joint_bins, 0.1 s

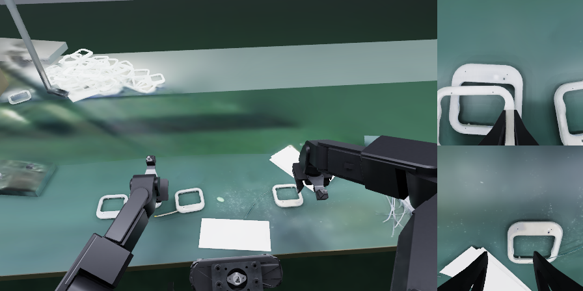R joints -82 35 112 -66 70 28 -59, 542 -285 82, 0 0 -100, 0 100 0, 49. L joints 38 -16 -35 68 30 23 -67, 589 191 40, 47 -1 -88, -2 -100 0, 8. Camera -46 25 858, 72 -5 -69, -7 -100 -1

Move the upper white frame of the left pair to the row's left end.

128 128 128 128 128 128 128 126 128 128 128 128 128 129 128 0
